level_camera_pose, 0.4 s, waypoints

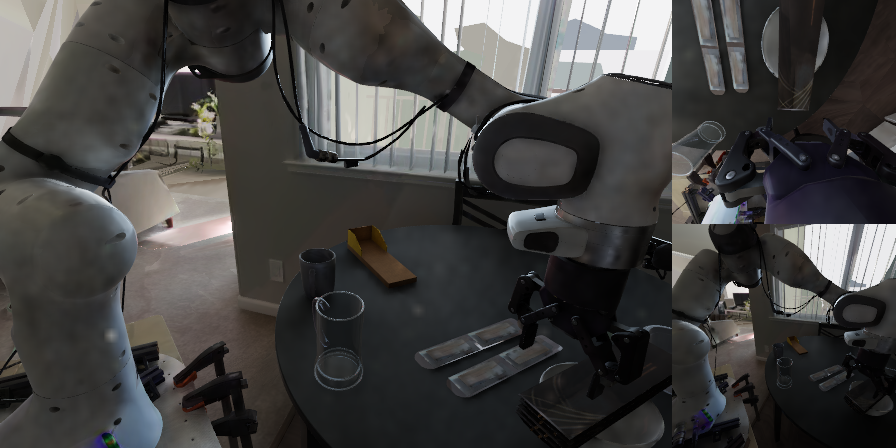R 282 361 380, 1 100 1, 46 1 -89, 89. Camera 562, 0 39 92, 100 -1 0
R571590345501600501546501411089

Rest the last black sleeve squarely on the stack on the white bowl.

R571589344500600500545500411089
